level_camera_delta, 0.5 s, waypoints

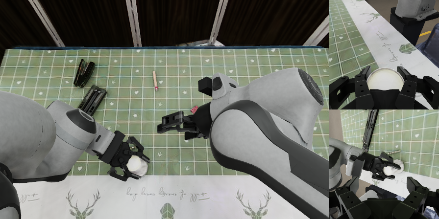R 19 594 179, -64 77 0, 77 64 -1, 85. L -82 794 122, 71 59 -37, -46 0 -89, 48. Camera 871, -1 93 38, 100 1 0

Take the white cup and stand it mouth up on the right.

R500500500500500500500 L526433544490467457501
